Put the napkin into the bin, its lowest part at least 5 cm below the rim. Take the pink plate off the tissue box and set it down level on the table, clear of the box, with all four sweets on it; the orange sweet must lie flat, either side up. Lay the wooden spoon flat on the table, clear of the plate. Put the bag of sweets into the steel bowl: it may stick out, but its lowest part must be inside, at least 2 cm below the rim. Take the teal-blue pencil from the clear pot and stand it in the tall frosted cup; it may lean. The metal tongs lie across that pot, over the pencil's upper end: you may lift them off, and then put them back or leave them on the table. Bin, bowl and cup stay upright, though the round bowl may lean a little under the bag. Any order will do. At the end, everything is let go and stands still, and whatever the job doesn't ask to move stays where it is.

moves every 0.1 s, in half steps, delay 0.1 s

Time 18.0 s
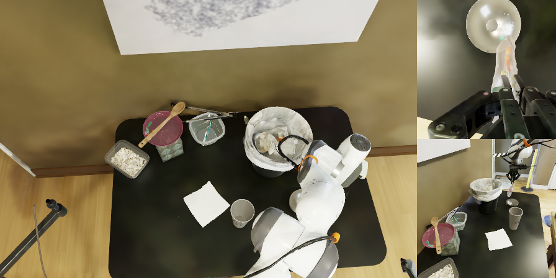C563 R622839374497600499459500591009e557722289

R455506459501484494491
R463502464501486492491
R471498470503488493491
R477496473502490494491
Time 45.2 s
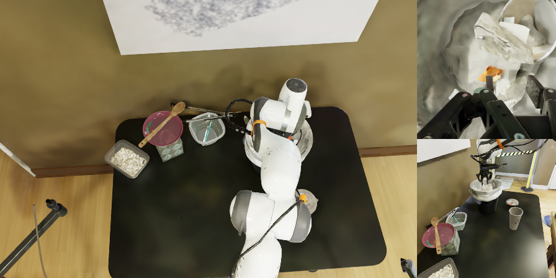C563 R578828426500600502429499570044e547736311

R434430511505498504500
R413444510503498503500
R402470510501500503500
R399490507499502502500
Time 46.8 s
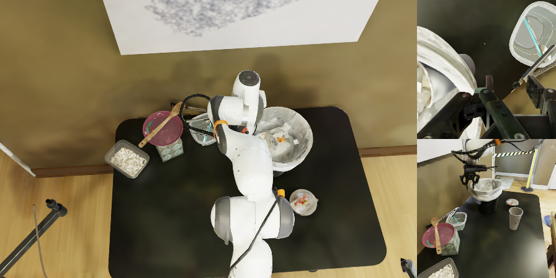C563 R532820435495599511425489565044e534731309

R420506514504504500500
R437508510
R434512513503504499500
R430516516505504498500
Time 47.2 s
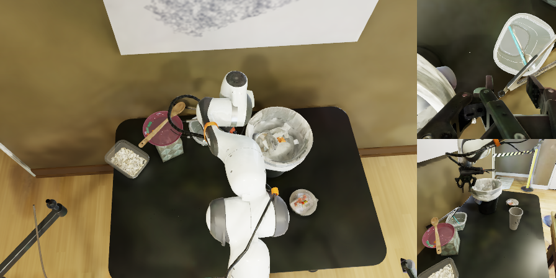C563 R520820436493599513425486565044e530731309

R421522521505504498500
R438522517
R437528519503502497500
R435532520505502498500
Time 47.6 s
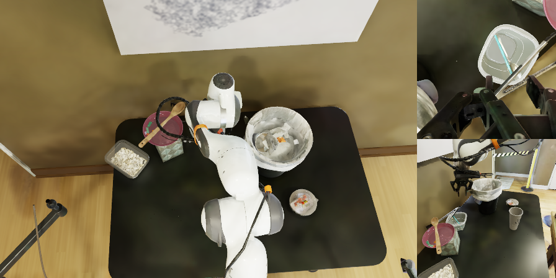C563 R508821437492599515425484564044e527732310

R427536523505502498500
R442532519503504497500
R437530521503504497500
R431526525505504498500
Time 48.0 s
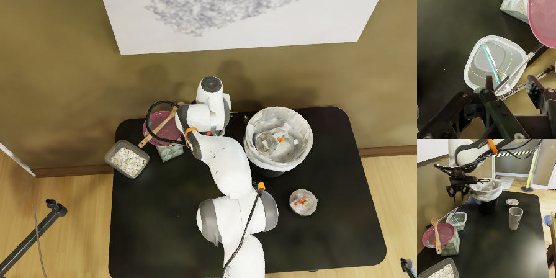C563 R497826438491598517425482563044e523734312

R420524529508502497500
R435520529506502496500
R432520532505502498500
R429520535505504498500
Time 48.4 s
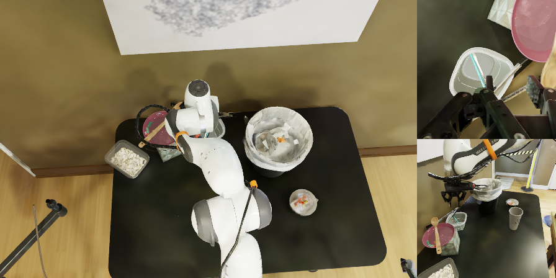C563 R486828438491598519424481562044e520736313

R420520540505504498500
R435518535505504498500
R430520537505504498500
R427524538507504499500
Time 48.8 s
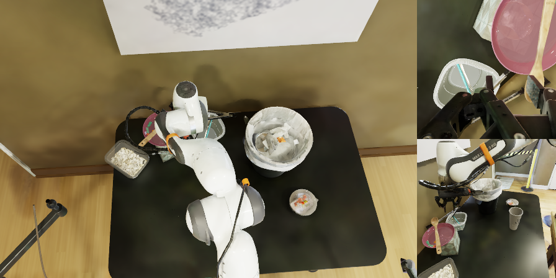C563 R475830440490597521424479562044e516739315

R417526541507502499500
R433522539507502499500
R436536542507504499500
R443546545507504499500
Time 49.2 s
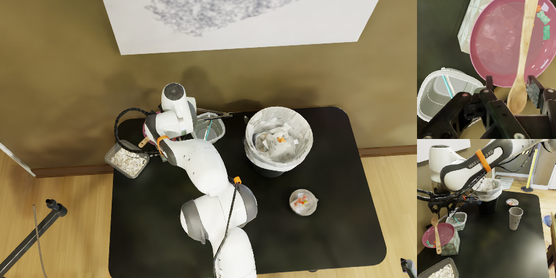C563 R464832441489597523424477560044e512743317

R445552546507504499500
R450552546508504497500
R464550543508504497500
R478546541506504496500
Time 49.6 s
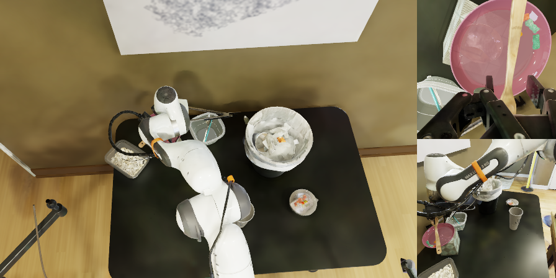C563 R456838444488596525424475559044e508750320

R490540537505504498500
R498534536505504498500
R499530532506504496500
R498526530504504495500
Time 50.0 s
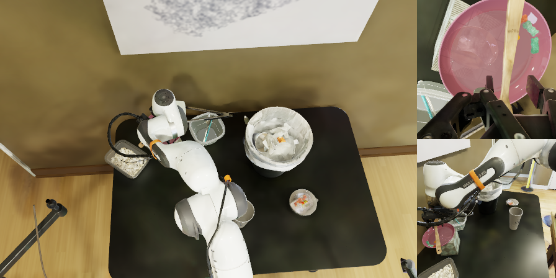C563 R454844447487596526424474559044e507754322

R497526527504504495500
R497526527504504495500
R498524525504504495500
R499520523504504495500
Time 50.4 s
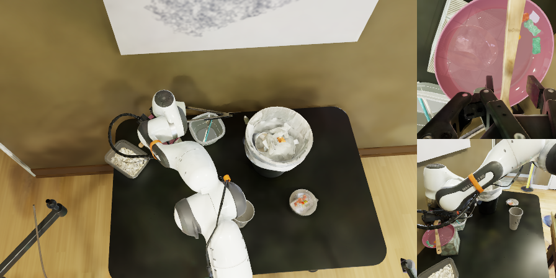C563 R453847448487596526424474559044e506757323

R499514522503504497500
R500510520503504497500
R501508518503504497500
R501508518503504497500
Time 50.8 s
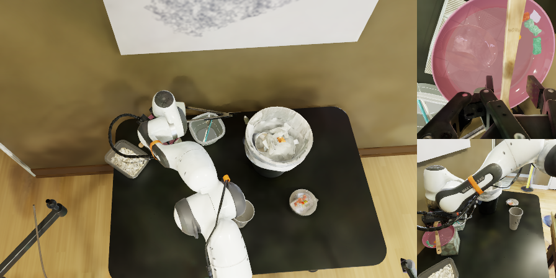C563 R453847448487596527424473559044e506758324

R500508515
R500506511
R499504506
hold
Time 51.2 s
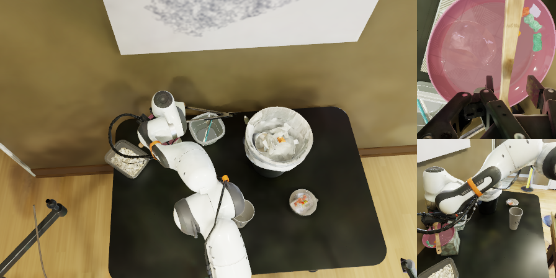C563 R453849450488595528424473560044e505760324

hold
R503496499
R502498496
R502500496
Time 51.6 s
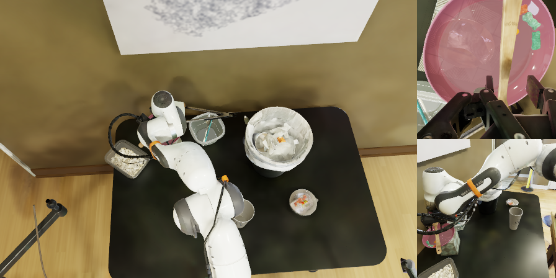C563 R453848451489595529424473560044e505761325

R502500494
R502500494
R502500494
R502500494
R502500494
R502500494
R502500494
R502500494
R502500494
R502500494
R502500496
R502498496
R502498496
R502498496
R498514499496500498500
R494528499
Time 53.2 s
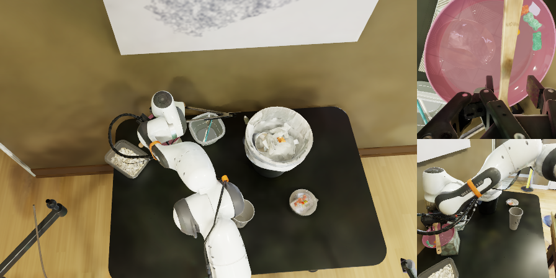C563 R453849450489595528424474560044e505761325

R491530505
R488536512
R487538516
R485534520
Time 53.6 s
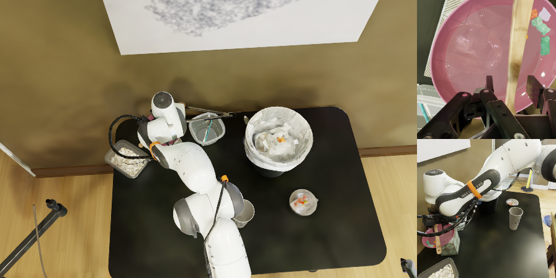C563 R453852449490596526424476560044e505762325

R486526522
R484522526
R484520528
R484520528
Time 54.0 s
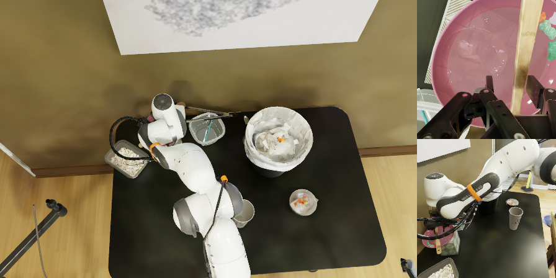C563 R453856449490596525424477561044e505764325

R484520528
R484518526
R486514527
R487510525
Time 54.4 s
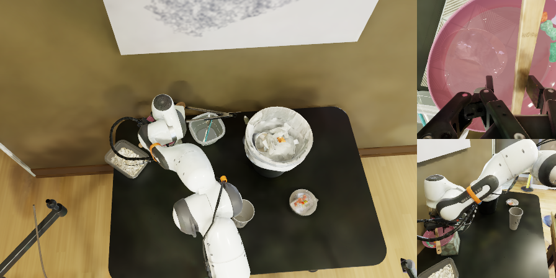C563 R453857449490596525424476561044e504766326

R488510523
R489508521
R487508520503500499494
R489504521503500499494
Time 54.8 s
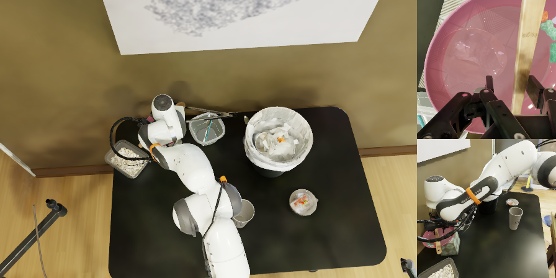C563 R453859450490596525424476561043e504768326

R491496520504500500490
R494488519504500502495
R498484514504500502490
R501486507502500501494
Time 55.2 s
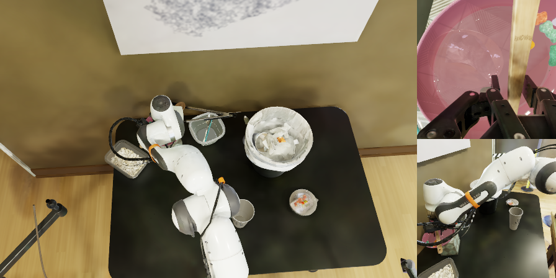C563 R451860452490596526424475560033e503772327

R504492502500500500487
R503498497498500499493
R502502494498500499487
R502502496500500500493
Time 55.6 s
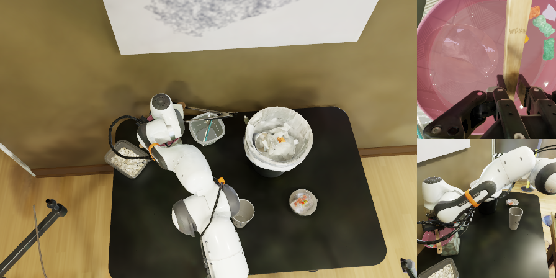C563 R451859453490596526424475560018e503772327

R501502498500500500483
R501502498500500500484
R501502498500500500484
R501502498500500500484
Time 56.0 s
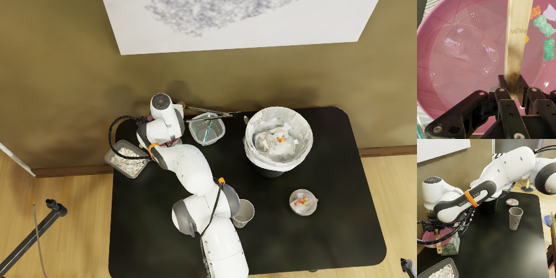C563 R451859453490596526424475560016e503772327

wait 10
R512476498
R520450498
R535424495
R543402490
R556418465500500500490
R563444440497500501490
